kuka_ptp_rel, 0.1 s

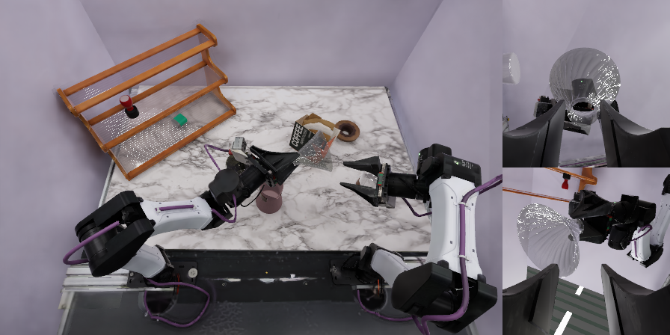R joints -24 61 59 -89 -65 72, 186 -200 280, 35 83 -42, -93 27 -25, 49. L joints -56 86 35 61 -6 -95, 240 -71 271, 64 -74 18, -3 20 98, 38. Camera -112 44 852, 49 -1 -87, -1 -100 0

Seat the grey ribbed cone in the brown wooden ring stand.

R: PTP_REL {A1 2.60, A2 -1.55, A3 -0.99, A4 4.64, A5 0.27, A6 5.65}
R: GRIP(47.9)
L: GRIP(0.0)
